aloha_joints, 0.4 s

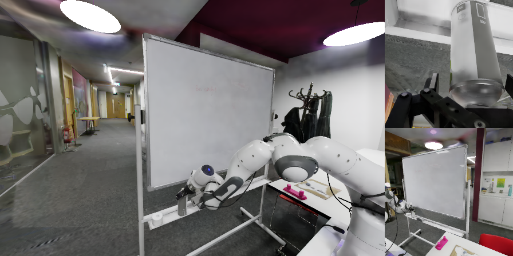R joints 55 60 -26 -88 0 178 36, 696 435 56, 61 11 -78, -21 98 -2, 88. Camera -43 806 639, 86 -49 -14, -49 -87 4
[0.953, 1.045, -0.448, -1.544, -0.009, 3.109, 0.621, 1.00]

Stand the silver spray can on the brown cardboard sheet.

[0.921, 1.076, -0.418, -1.486, 0.003, 3.078, 0.620, 1.00]
